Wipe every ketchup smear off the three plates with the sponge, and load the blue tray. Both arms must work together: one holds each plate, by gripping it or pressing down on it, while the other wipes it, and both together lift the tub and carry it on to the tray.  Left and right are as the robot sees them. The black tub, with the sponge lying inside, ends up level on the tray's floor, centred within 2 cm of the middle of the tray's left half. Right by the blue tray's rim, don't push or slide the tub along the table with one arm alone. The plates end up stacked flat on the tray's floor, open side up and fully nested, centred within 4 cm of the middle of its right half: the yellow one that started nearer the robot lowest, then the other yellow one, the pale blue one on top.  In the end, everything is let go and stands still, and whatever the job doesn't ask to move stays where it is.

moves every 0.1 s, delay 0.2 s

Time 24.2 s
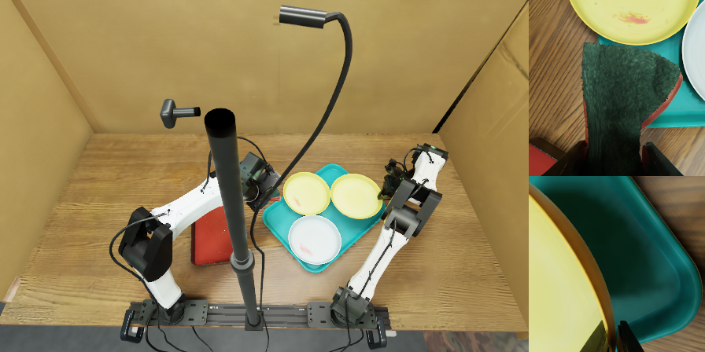C555 R603733386459591505591541496003 L497710374537588530558504419032

R506534494494499499498 L495471495507506490490
R504534491493499500498 L500472495507505490490
R503537490492499500498 L506471495507505490490
R503539489492499500498 L510472496507504491490
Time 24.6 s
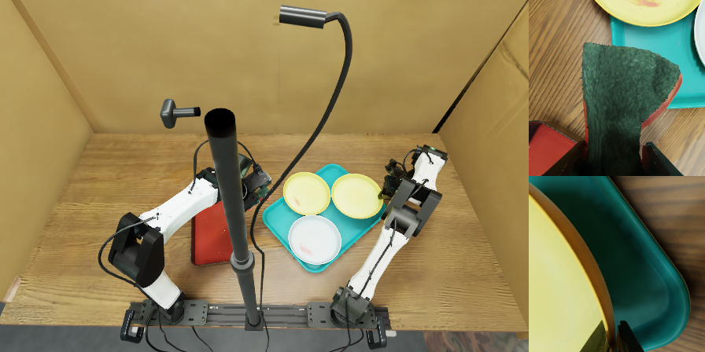C555 R604734387461592507592540497003 L490710374538588530557503418032

R502540488492499501498 L511471497507504491490
R502540488492499501498 L511472497507503491490
R502540489492499501498 L511472497507503491490
R502540489492499501498 L509475497506503492490
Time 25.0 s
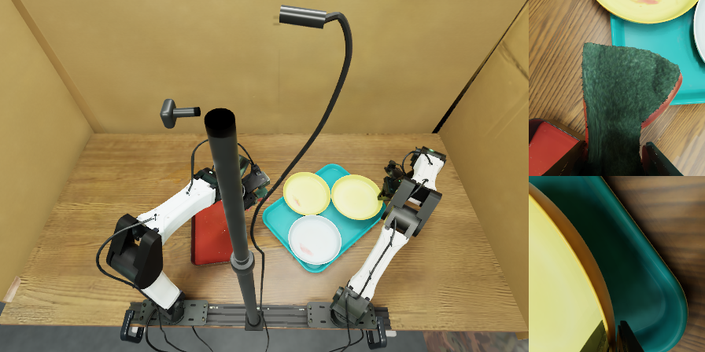C555 R605737387461592507592539497003 L490709373539587530556503417032

R502537488492500501498 L507483497503502495490
R501534488492500501498 L505493498501501497490
R502531488492500500498 L503498500
R502530489493500500498 L501498501
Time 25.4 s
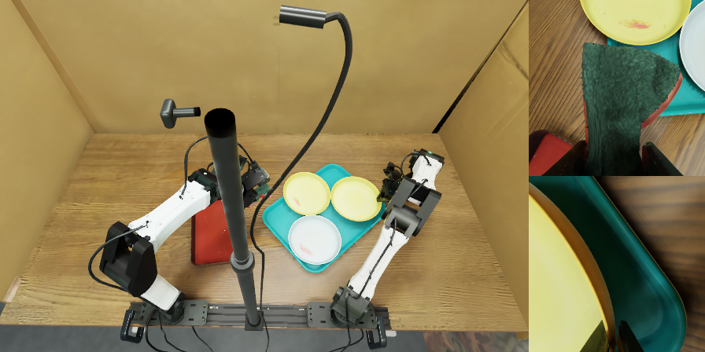C555 R605739387461592507592540497003 L492703373545583533555503416032

R502530489492500500498
R502529489492500501498
R502524490493500501498
R502516493496500500498
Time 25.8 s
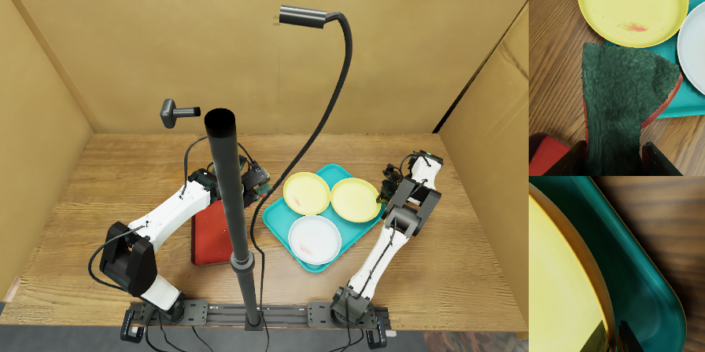C555 R605743387460592504592540496003 L492703373546582533555503416032

R502506497
hold
hold
hold
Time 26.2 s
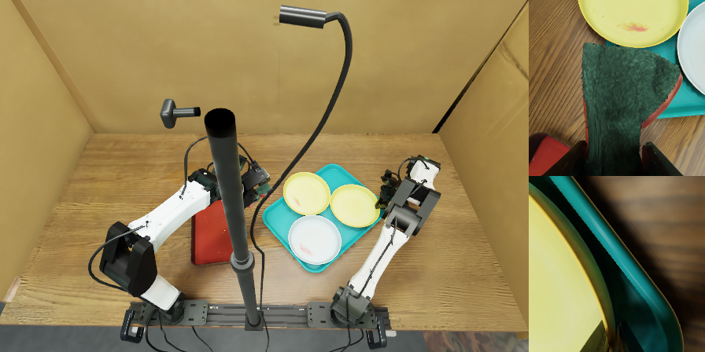C555 R605747384460592500592540495003 L492703373546582533555503416032

R500499501500500500515
R500499500500500500515
R500499501501500500511
hold
hold
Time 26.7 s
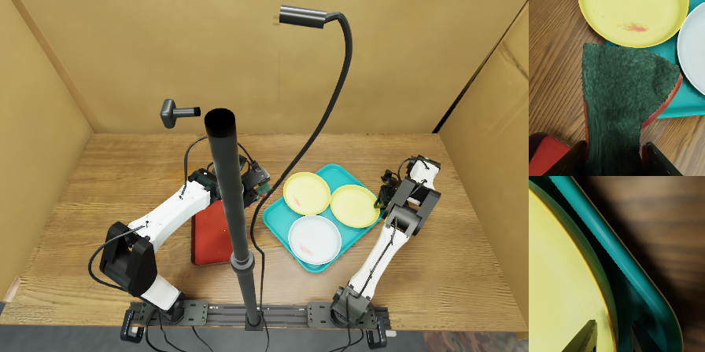C555 R605747384460592500592540495017 L492703373546582533555503416032

hold
R502485501500500500511
R506470502500500500511
R508456507502499499516
R511452513504498498511
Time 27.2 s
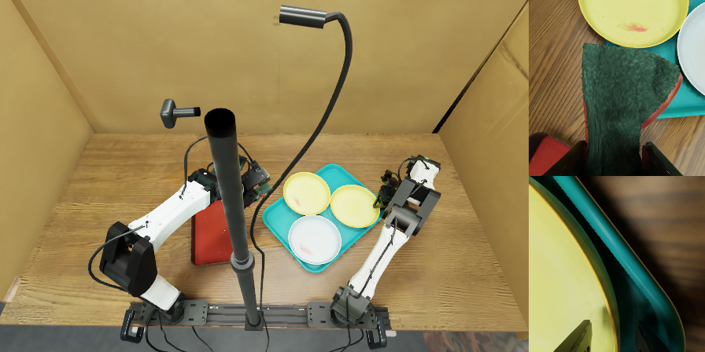C555 R604744383458591498591541493027 L492703373546582533555503416032

R493467516505494499505
R478484521505491500500
R465494520504489502500
R456495523505487503500
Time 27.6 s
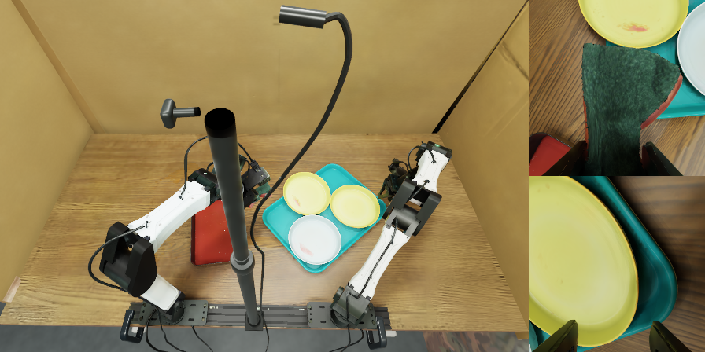C555 R606732386460592500592540497038 L492703373546582533555503416032

R455495523505487503500
R456496523505488503500
R457496523506488503500
R457497524506488503500
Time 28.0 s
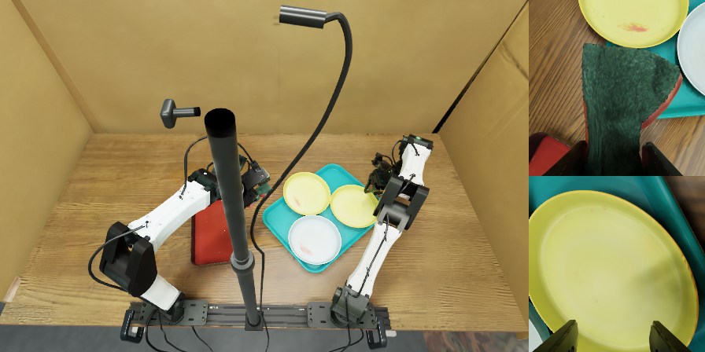C555 R590731394458591497590542512038 L492703373546582533555503416032

R457498524506488503500
R457499524506489503495
R459500522506489504495
R464499520505491503500
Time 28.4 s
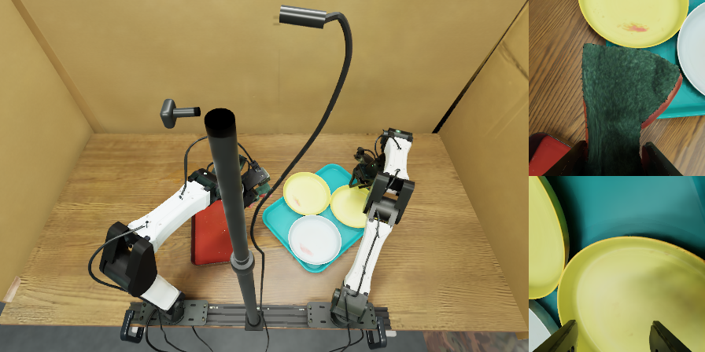C555 R578731400457590495587543524035 L492703373546582533555503416032

R471499517504492503500
R480499512503495502500
R484503507502496502500
R486506505502497502500
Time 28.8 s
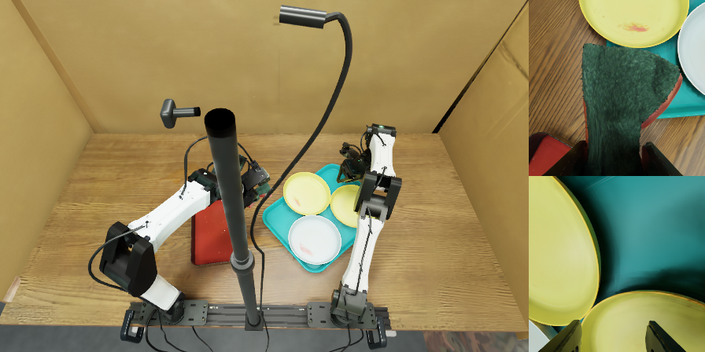C555 R570732405456590495585543531034 L492703373546582533555503417032

R486508504501497502500
R485509501500497502500
R485508500500498502500
R486508499
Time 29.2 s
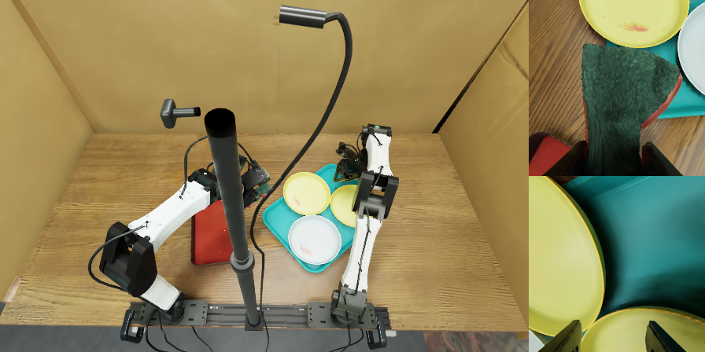C555 R569733406456590496584542534034 L492703373546582533555503417032

R486505500
R487501502
R488498501
R490496500
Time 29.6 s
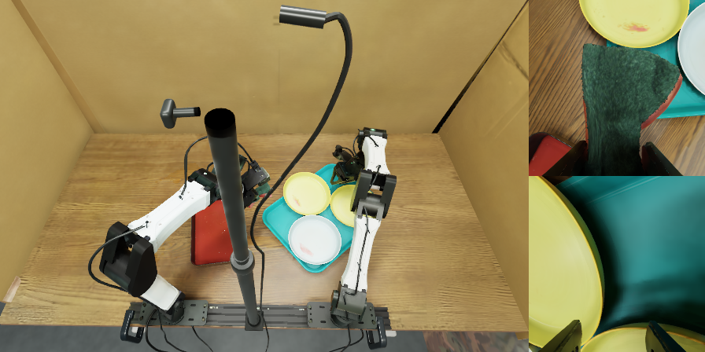C555 R566738406456590495583543534034 L492703373546582533555503417032

R492494501
R493493502
R493492502
R493492502
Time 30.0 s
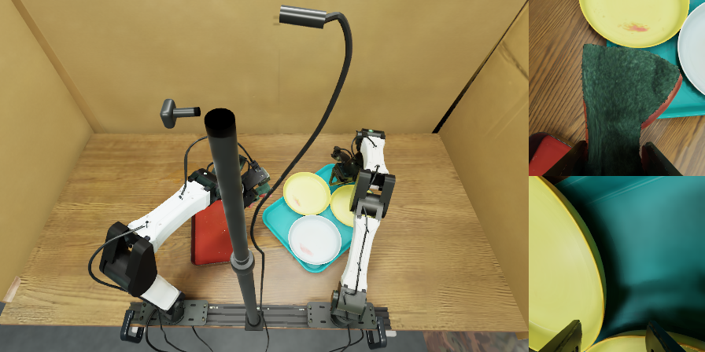C555 R566739406455589494583544534034 L492703373546582533555503417032

R493492502
R495493502
R498493501
R500494501
R501494501
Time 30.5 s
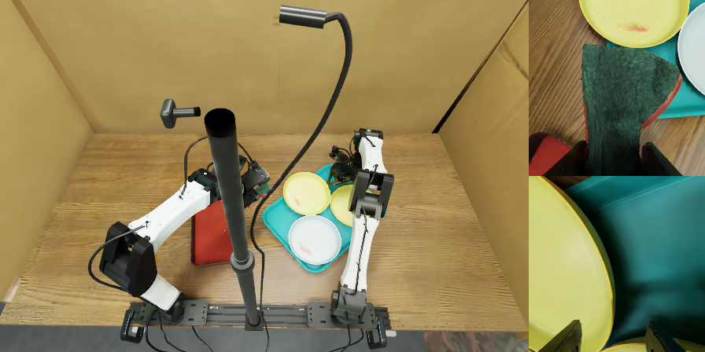C555 R564738406454589494583545534034 L492703373546582533555503417032

R501495501
R501498500
hold
hold
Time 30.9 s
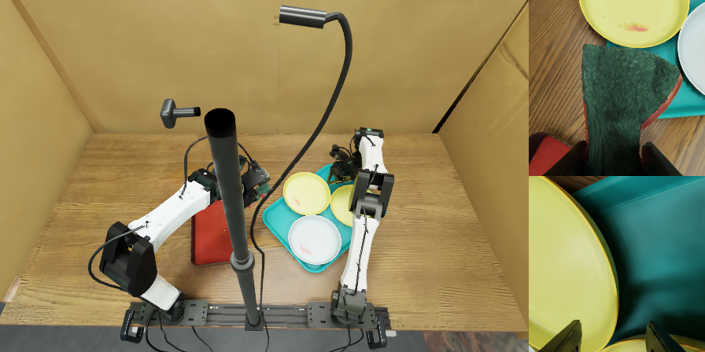C555 R564737406455589495583544535034 L492703373546582533555503417032

hold
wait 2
R497507496
R493513492
R489517491
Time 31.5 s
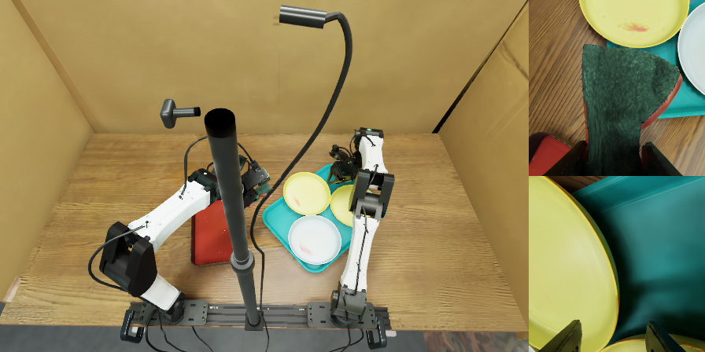C555 R564738407455589496583543535034 L492703373546582533555503417032

R486518493
R487517498
R490515499
R494510501499499500486
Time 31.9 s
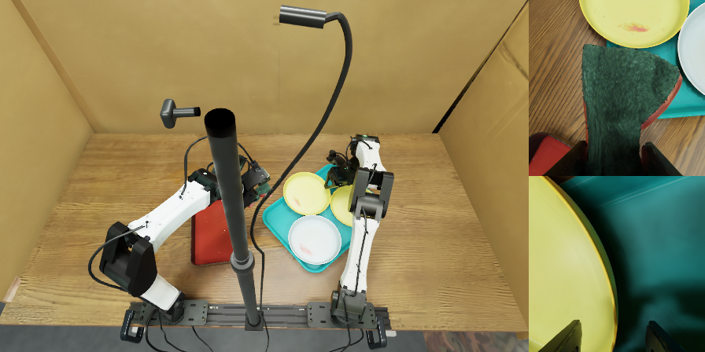C555 R561744405455589496583543535034 L492703373546582533555503417032

R496510500498499501486
R497509500498499501487
R497509500498499500493
R497509500
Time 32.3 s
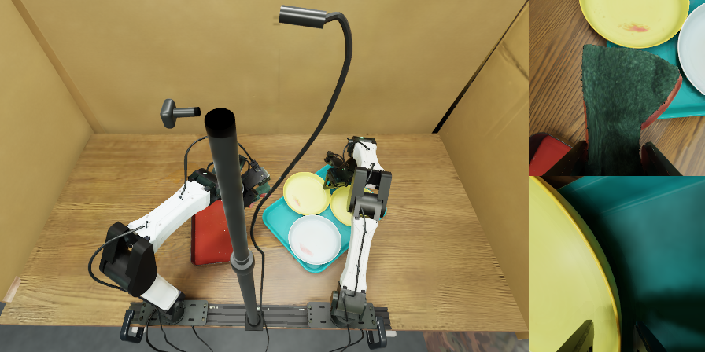C555 R560744405455589497583543536015 L492703373546582533555503417032

R497509500
R498509500
R498509500
R499509500499500500487
R499508501499500500487
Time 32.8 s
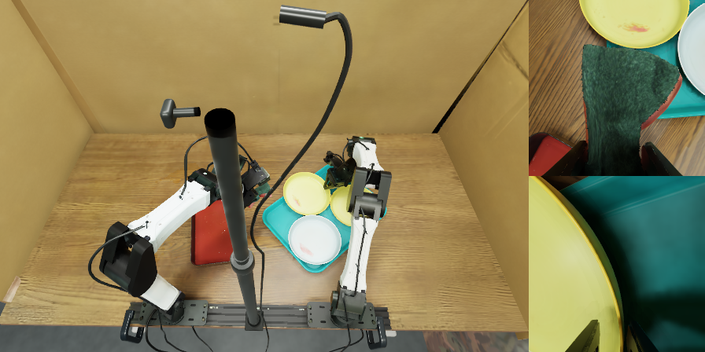C555 R559744405455589497583543536014 L492703373546582533555503417032

R499508499
R500507499
R500505499
R498498503 L512504506
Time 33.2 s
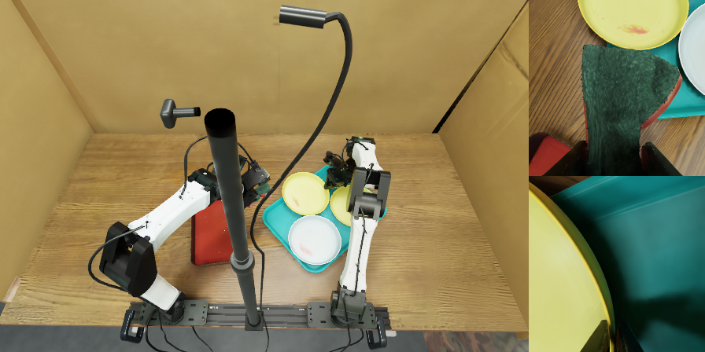C555 R559745406455589496583543535003 L492703373546582533555503417032

R495491509 L524507513499500501490
R496480509 L534512518
R498469506 L536522520496498503490
R501462504 L534525520495497503490
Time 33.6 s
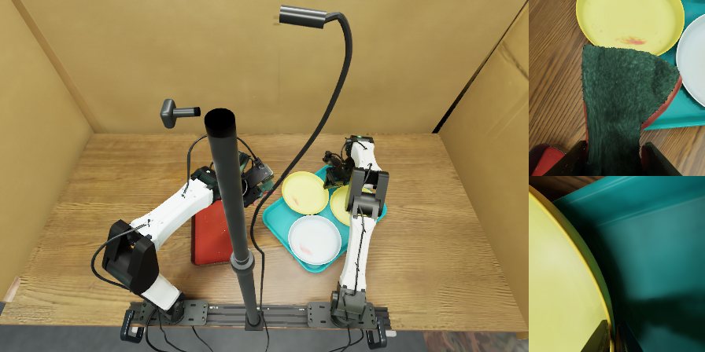C555 R558745407455589494582544535003 L499701376548581535554505416032

R502460504 L534523521496497503490
R503459502502502500499 L534521522496497503490
R504459500502503499499 L534522521496497503490
R507471491500508498499 L533525519495497504490
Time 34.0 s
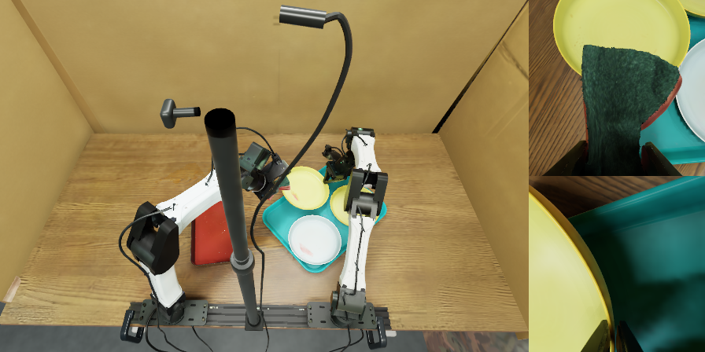C555 R558735407455589493582545535003 L511704383546582534554504416032

R510481482498513496499 L532528517494497504490
R513483473496517495499 L533528518495497504490
R515478472497519494499 L533528518495497504490
R514476482500515495499 L521525511495497504490
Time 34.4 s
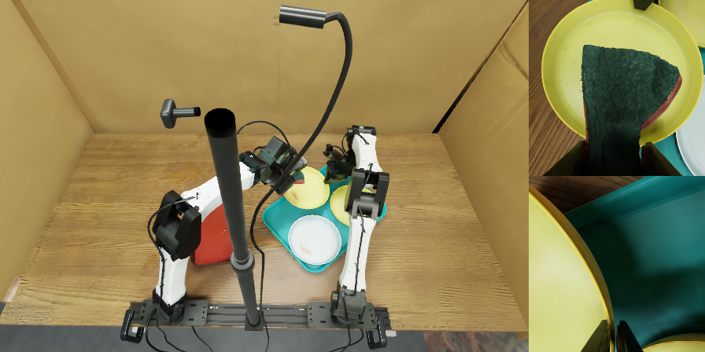C555 R557734402456589491585545526003 L523707389545583533555503417032

R515480482499515495499 L518527510496497504490
R514485481498515495499 L516528509496498504490
R513486480498514496499 L516528509496498504490
R511483488501510497499 L511535504495499504490
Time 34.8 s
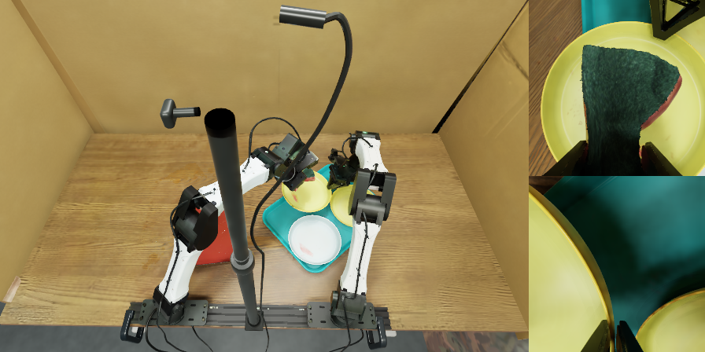C555 R560734396458590492590543513003 L532708393544583533556503417032

R509481495503507497499 L508536502496499504490
R507481498504504498499 L506535502496499503490
R507482498504503498499 L505530502497499503490
R506482498504503498499 L504529501497499503490
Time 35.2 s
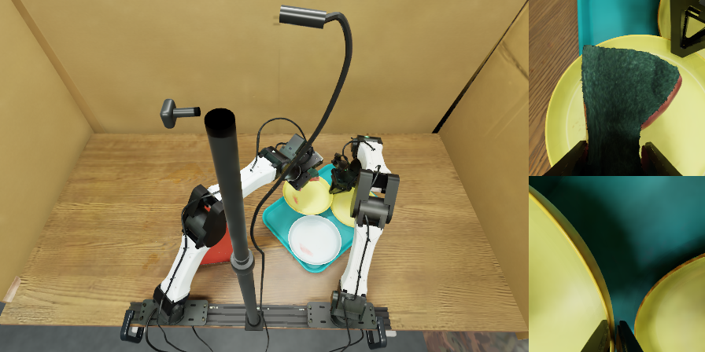C555 R561734393459591492591541506003 L534713394543585532556502417032

R506482498504503498499 L504528501497499503490
R506483499504502499499 L504529501497499502490
R504488500503501499499 L504531501497499502490
R502495499 L503532500497499503490
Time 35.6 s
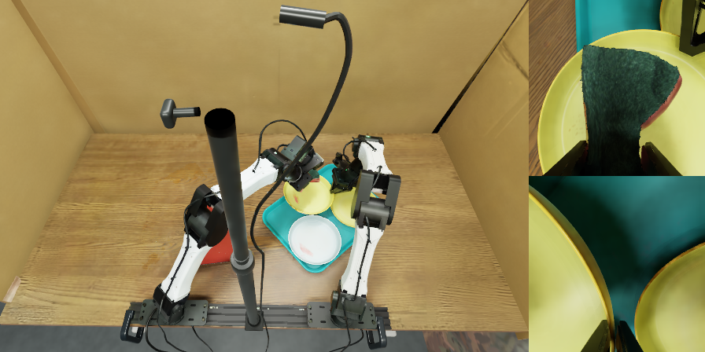C555 R562730393460592495591540505002 L535715395543585532557502418032

L500533498496499504490
R499502499 L499534496495499505490
L499532496495500504490
L499531496495500504490
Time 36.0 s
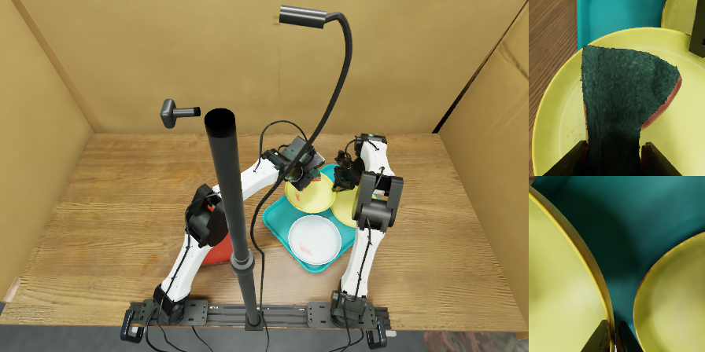C555 R562729393461592497592540505002 L536715396544583533557502418032

L499531496495500504490
L498531496496500504490
L498527496496500504490
L497519495497500503490
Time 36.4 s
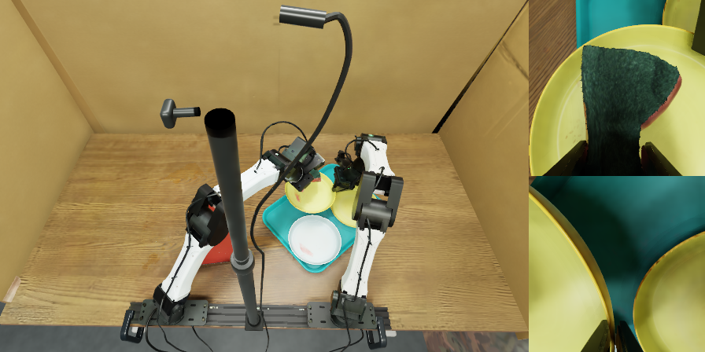C555 R562729393461592497592539505002 L537719396543584532557502418032

L498509497
L499503498
hold
hold
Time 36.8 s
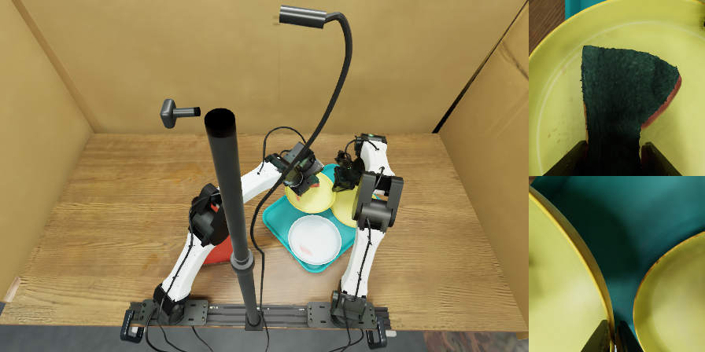C555 R562729393461592497592539505002 L536723395541586530557501418032

hold
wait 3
L500501500
L500504500
L500504500
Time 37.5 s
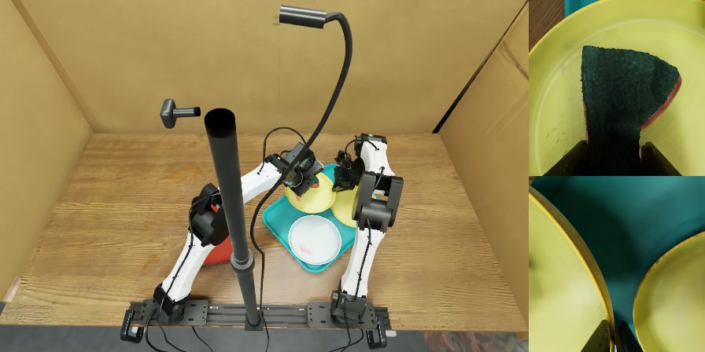C555 R562729393461592497592539505002 L536724395541586530557501418032

L500505500
L500506500
L499507499
L499508499
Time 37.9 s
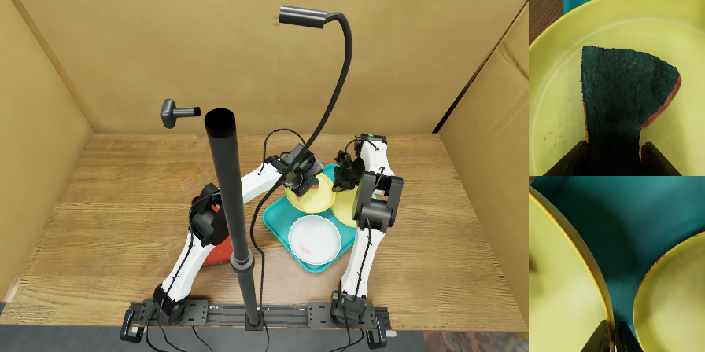C555 R563729393461592497592539505002 L536725395541586530557502418032

L498509499
L498508499
R498499500 L497510499
R497499500 L496512499
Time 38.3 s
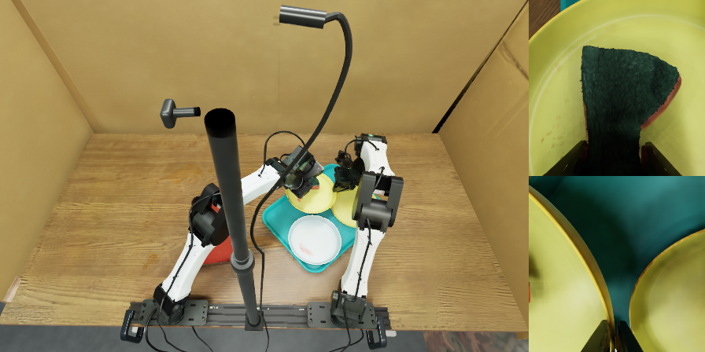C555 R563730393462593496592538505002 L537727395542585531557502418031

R497499500 L496512499
R496498501 L500500500500500500490
R496498500500500503499 L500500500
R496498501500500503499
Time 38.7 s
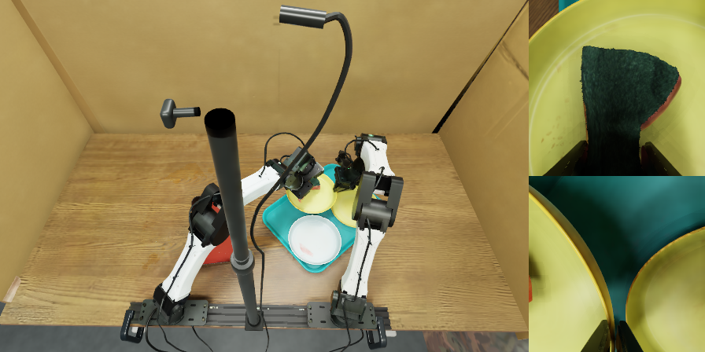C555 R564730393463593497593537505003 L537728395543585531557502418031

R496498501500500503499
R496498501 L493503503
R496498501 L487505506
R496499501 L486506500
R496499501 L485505493
R498498501 L489502483
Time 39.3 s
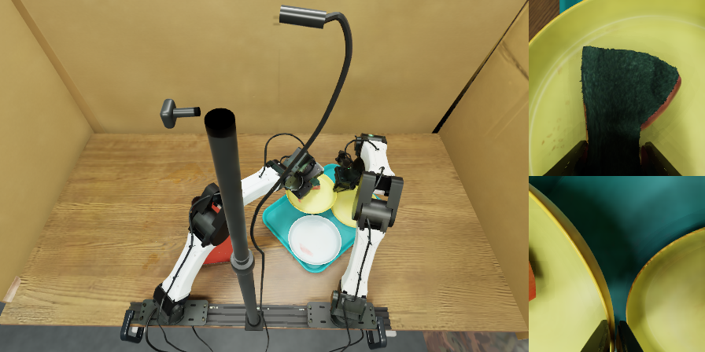C555 R563730393462593496592538505003 L537729396543584532557502418031

R500498503 L493501474
R501499504 L502503470498500502490
R502499504 L511504468497500502490
R503499504 L517505471496501502490
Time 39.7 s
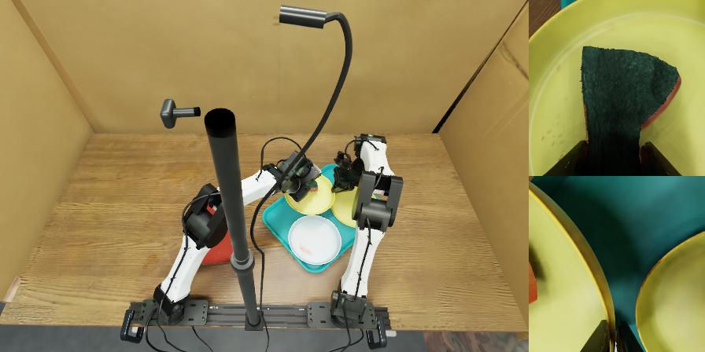C555 R562729392460591495591540506003 L536728391543583535558505418031

R502499504 L520504475496501501490
R501499504 L510504484496501500490
R501499503 L501503491496500499490
L492504500496500499490
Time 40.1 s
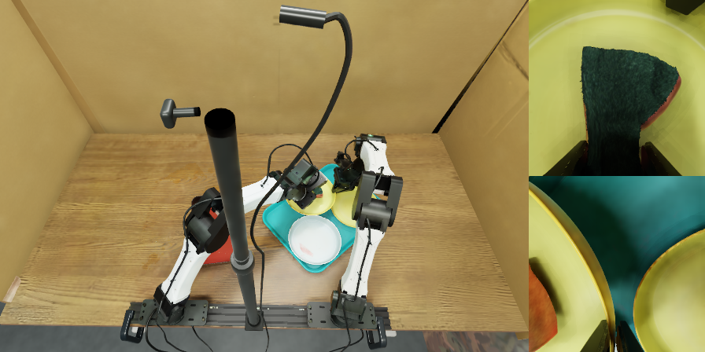C555 R562729392461592495592539506003 L540728386542584535557506418031

L486504504496501500490
L485503505496501500490
R502501499 L483504506496501500490
R502501498 L485504508497501501490
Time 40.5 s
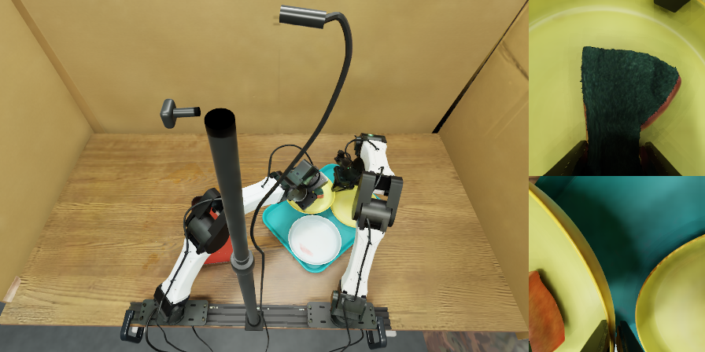C555 R562729393460592497591540504003 L539728387543583534557504418031

R502501498 L487503510497501501490
R502501498 L488503511
R502501498 L490503513
R502501498 L492503515
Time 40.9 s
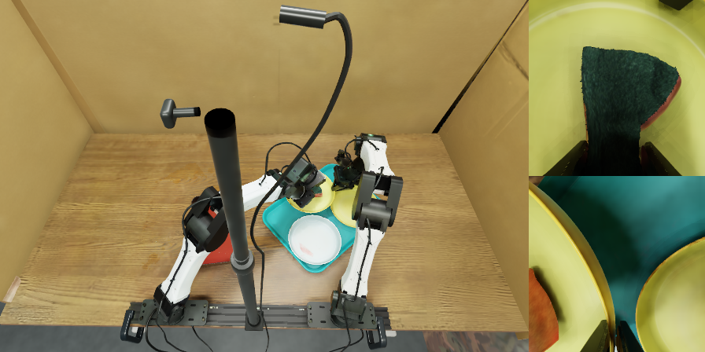C555 R562729393460592497591540504003 L538728388544584532556502417031

R503501498 L495504515
R503502497 L495505513
R502502497 L495505511
R501502497 L494505509
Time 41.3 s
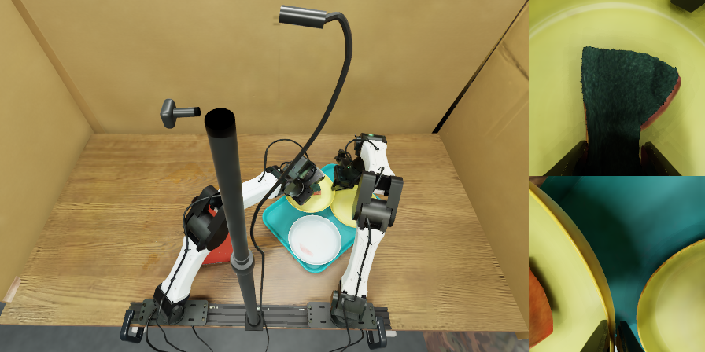C555 R562729394460591498591540504003 L538727390544584532557502418031

R501502497 L494504508
R501501498 L494504508
R501501498 L495504508
R500501498 L495504506
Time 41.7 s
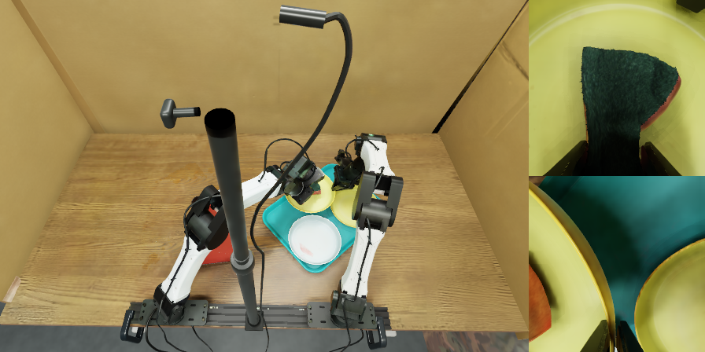C555 R562729393460592498592540505003 L537728391544584532556502418031

L497503503
L499502500
hold
hold
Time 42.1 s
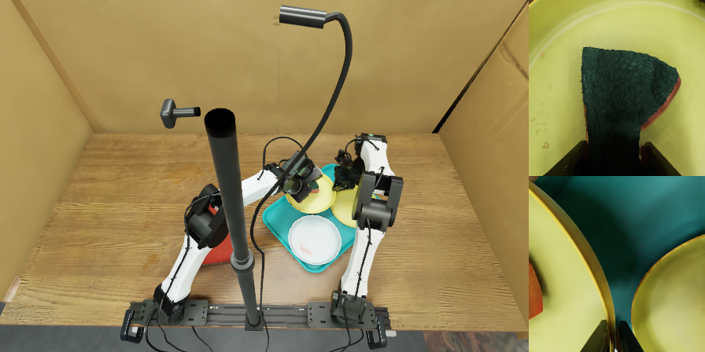C555 R563729393461592497592539505003 L536728392543584531556502417031

hold
R500502499 L503489500
R500503500 L507477500
R500504500 L511466502
R500506500 L516456503503499497490
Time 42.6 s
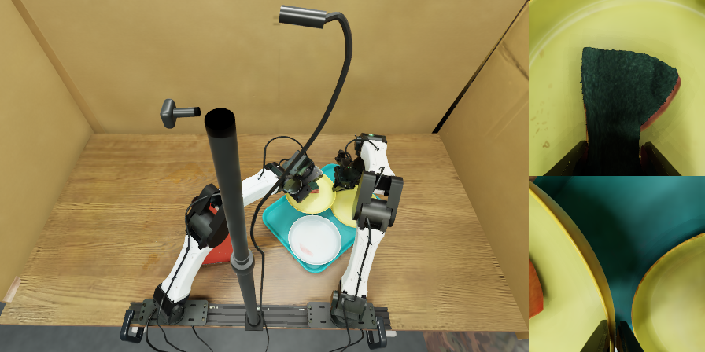C555 R563729393461592497592539505003 L535728392541587529556501417031

R500507499 L518450503505499496490
R501508499 L517450502504499496490
R501510498 L507455500504499497490
R501511498 L499460499503500497490
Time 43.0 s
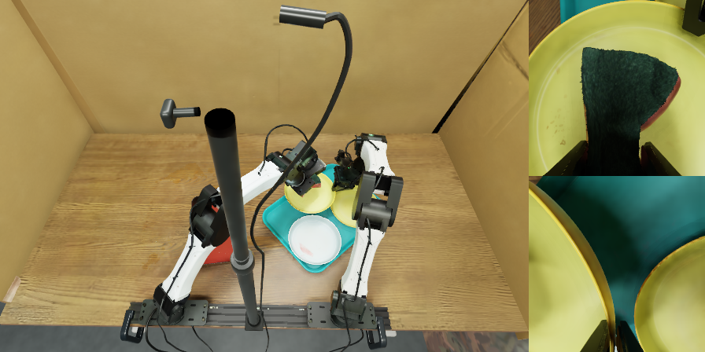C555 R562729393460592497591540505003 L537715394540587529556501417031

R516510496499502499498 L489464497503500497490
R531509494499504498498 L485460497504500496490
R532509494499504498498 L485460498505500495490
R537509493499504497498 L477455496505500495490
